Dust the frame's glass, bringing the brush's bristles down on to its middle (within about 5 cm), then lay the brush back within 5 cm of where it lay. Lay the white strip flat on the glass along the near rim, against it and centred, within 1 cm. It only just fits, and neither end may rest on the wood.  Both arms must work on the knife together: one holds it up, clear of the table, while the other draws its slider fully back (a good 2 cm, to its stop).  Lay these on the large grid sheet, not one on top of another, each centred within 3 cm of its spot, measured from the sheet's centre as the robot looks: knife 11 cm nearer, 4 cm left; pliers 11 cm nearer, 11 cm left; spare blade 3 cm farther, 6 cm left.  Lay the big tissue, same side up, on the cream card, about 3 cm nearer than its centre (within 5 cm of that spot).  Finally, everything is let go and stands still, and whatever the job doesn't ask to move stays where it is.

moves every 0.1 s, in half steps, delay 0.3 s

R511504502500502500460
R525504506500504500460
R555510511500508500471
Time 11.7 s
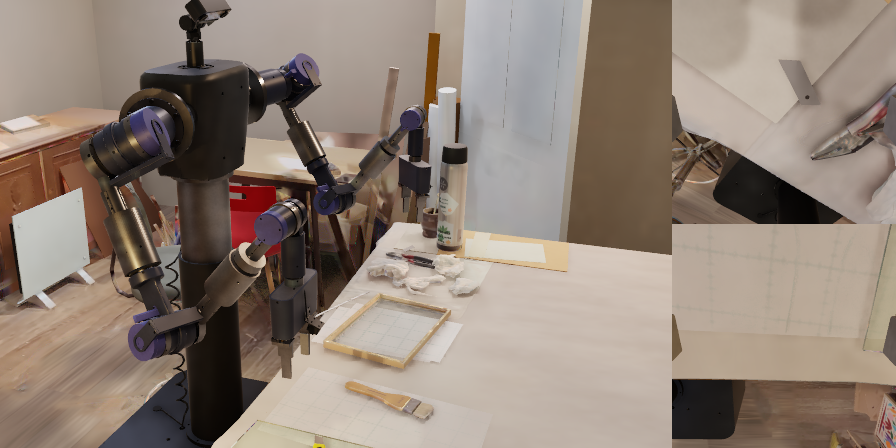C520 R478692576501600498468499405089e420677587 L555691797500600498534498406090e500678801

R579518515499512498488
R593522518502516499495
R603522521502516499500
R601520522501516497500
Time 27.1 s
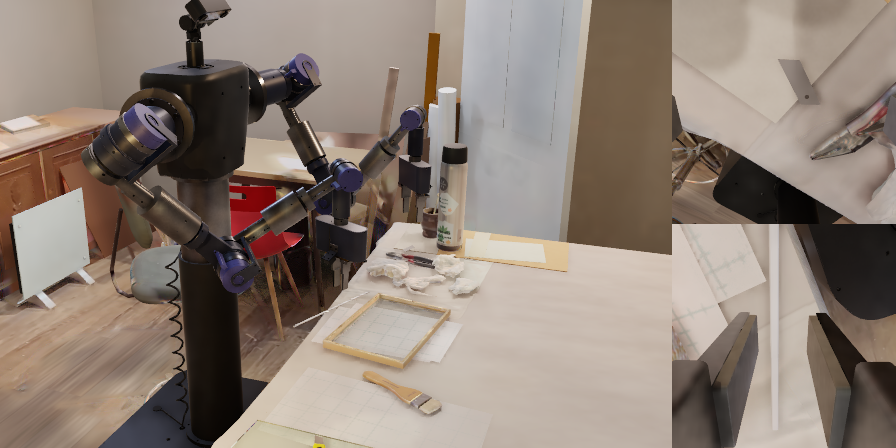C520 R500705695499600500427499569021e432668662 L555691797500600498534498406090e500678801

R499522498e503510480
R499510498e506506481
hold
hold
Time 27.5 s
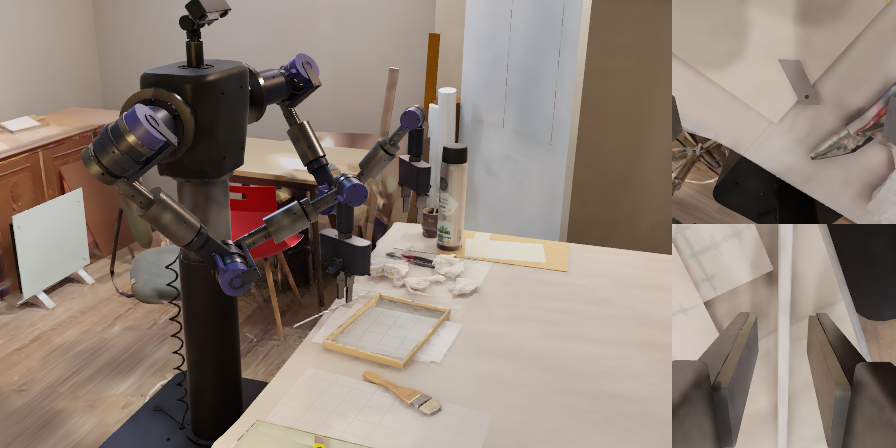C520 R502714695499600500427500569021e431669660 L555691797500600498534498406090e500678801

hold
R500500500499500498479
R500500500499500498479
R500500500500500500494
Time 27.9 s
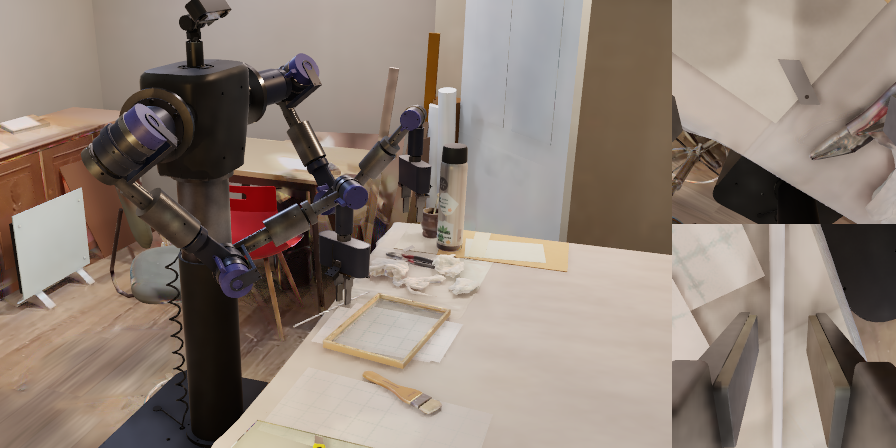C520 R501715695499600500427499569021e431670658 L555691797500600498534498406090e500678801

R500500500500500500494
R500500500500500500494
hold
R500486500
R500474500
R514460485500494500494
R527450469500488500494
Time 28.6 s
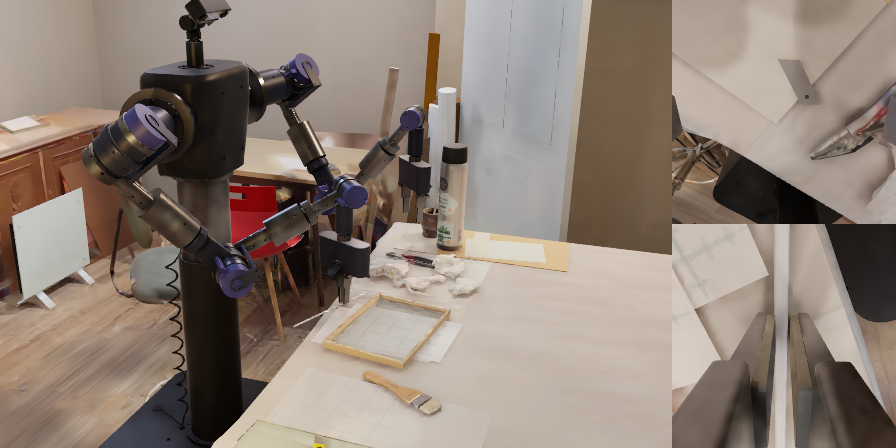C520 R502715695499600500427500568006e432670658 L555691797500600498534498406090e500678801

R547472447500480500494e557488446
R562496429500472500494e562492423
R558504431499476498494
R545504446499482498494
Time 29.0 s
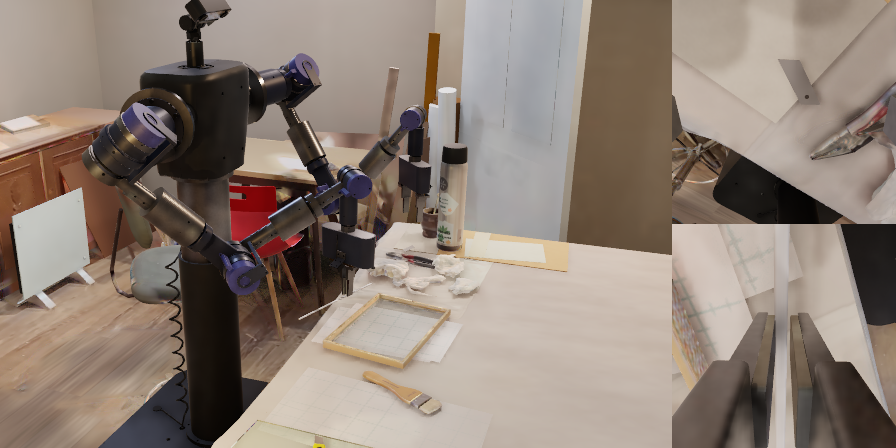C520 R506707691499600500422499563006e437668655 L555691797500600498534498406090e500678801

R530502464500490500494
R518500479500494500494
R507500491e514496478
Re511496483
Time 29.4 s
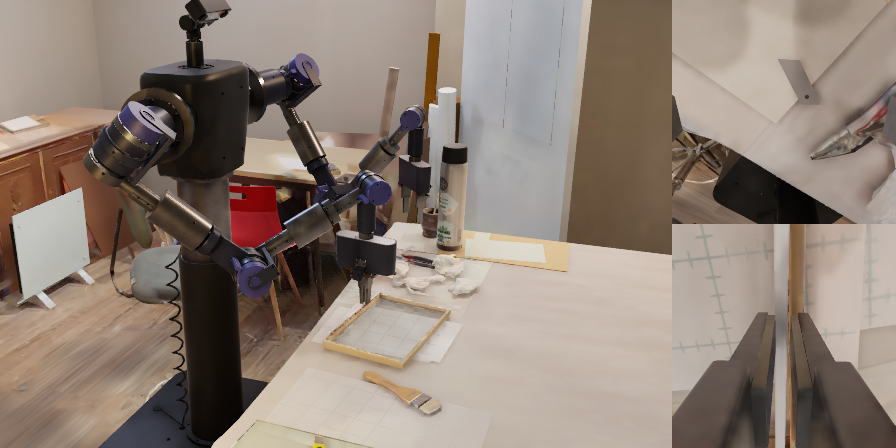C520 R516707678500600500413500549006e446667643 L555691797500600498534498406090e500678801

hold
hold
hold
R501504502506500498494
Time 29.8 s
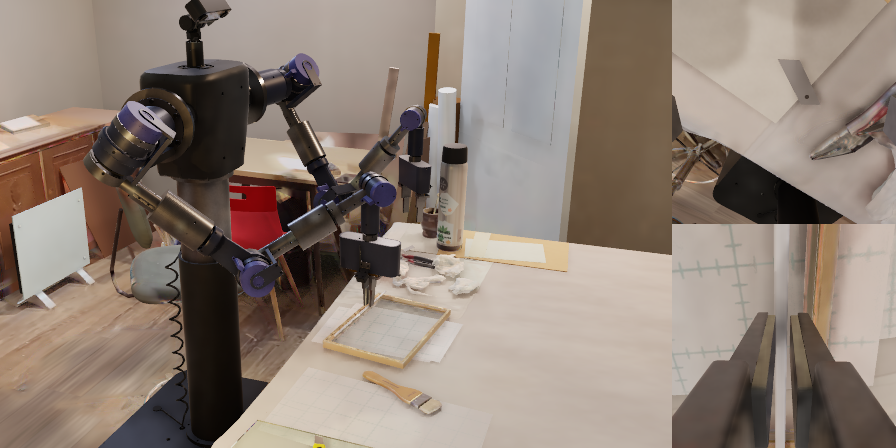C520 R518707676500600500412500547006e448666640 L555691797500600498534498406090e500678801

R503506501511500494494
R498506494507502495494
R495506491504500499494
R497506491e500504477
R497506491e505502477
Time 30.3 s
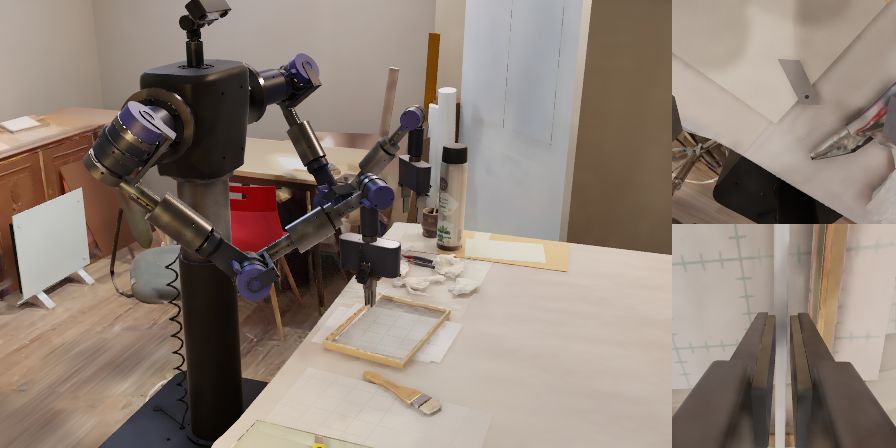C520 R518708676503600504412500547006e447667638 L555691797500600498534498406090e500678801

R498510494494500502494
R501514502493500505494
R501514504495500504494
R501512504494500502494
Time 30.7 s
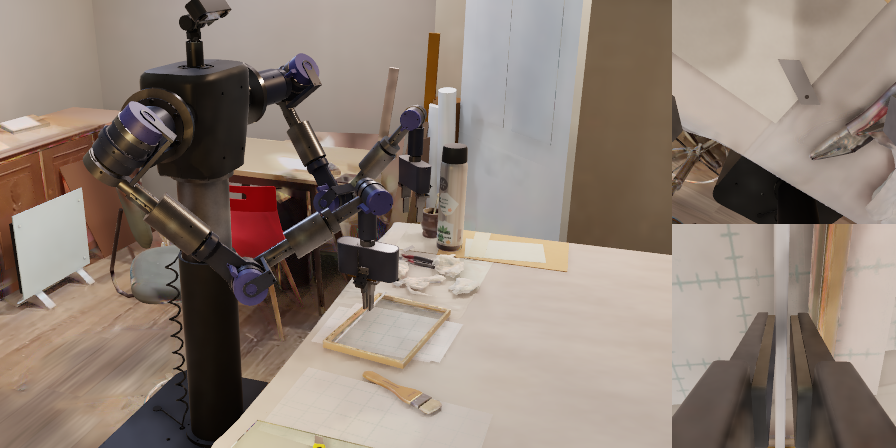C520 R517710674502600505412500547006e446669635 L555691797500600498534498406090e500678801

R501508502
R503506501498500501494e509496490
R502504499e511496488
hold
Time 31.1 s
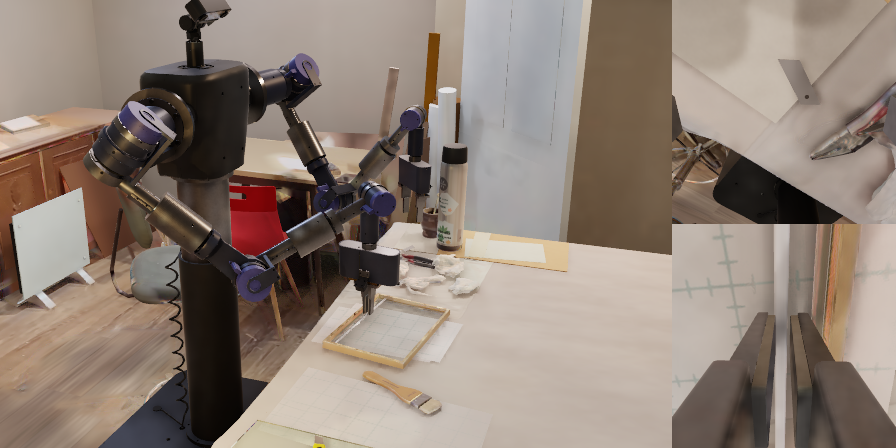C520 R517713675500600501412500547006e447668636 L555691797500600498534498406090e500678801

hold
hold
hold
R500498500500500500514
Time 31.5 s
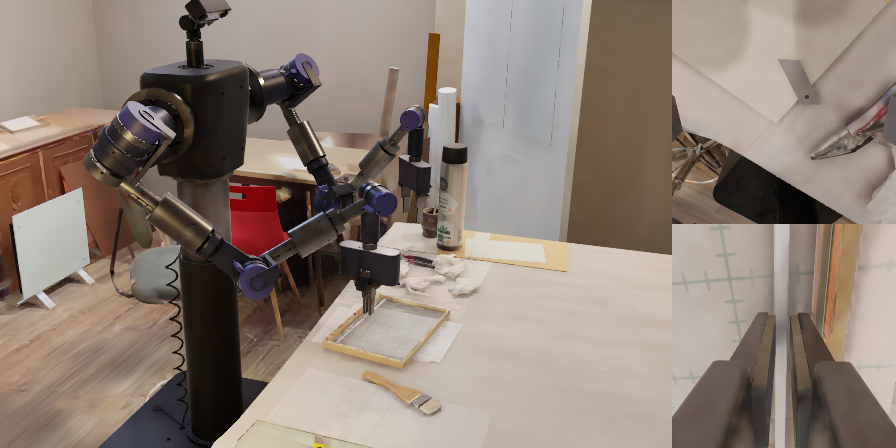C520 R518713675500600500412500547006e448667635 L555691797500600498534498406090e500678801

R500496500500500500507
hold
hold
hold
hold
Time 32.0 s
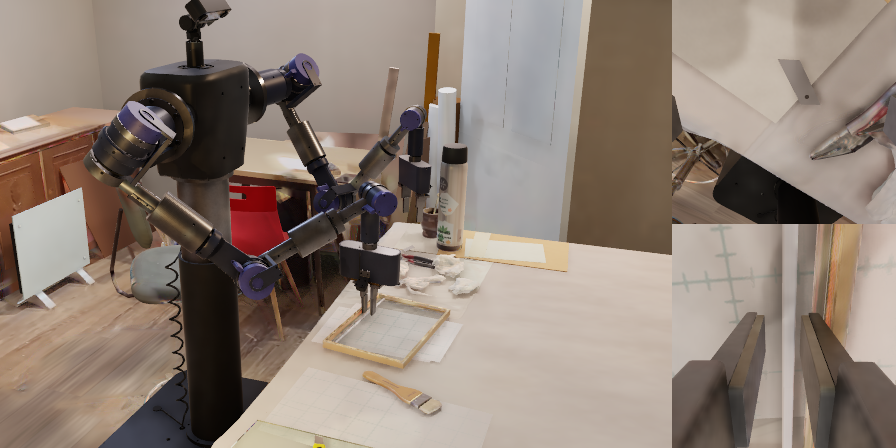C520 R518713675500600500412500547014e448667635 L555691797500600498534498406090e500678801

R502494493 L500500500500500500460
R504486488 L500500500500500500460
R510490473 L500500500500500500461
R514498461 L500500500500500500477
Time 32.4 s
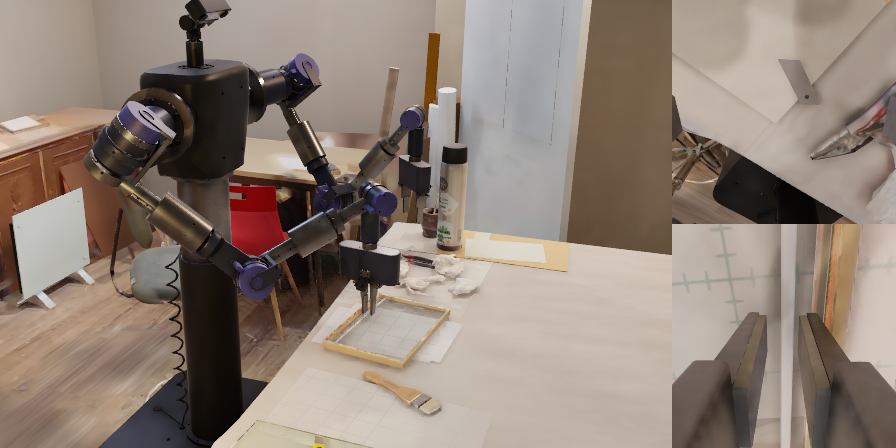C520 R518713675500600500412500547013e449667634 L555691797500600498534498406080e500678801

R509508471 L499506496500492500492
R503512490 L497514492500484500500
R496508501 L496522489500476500500
R489502506 L496526489502470499500
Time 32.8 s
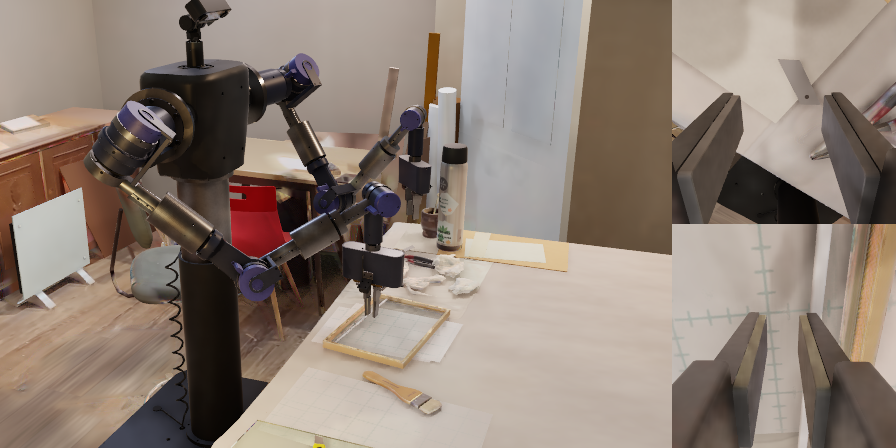C520 R520712669500600500412500547013e450667632 L555691796500600498536498407034e499678800

R484502508 L495526487502468499500
R480502509 L495526487500470500500
R481500511e496504495 L495526487501470502500
R484500510e498502494 L495526487501470502500
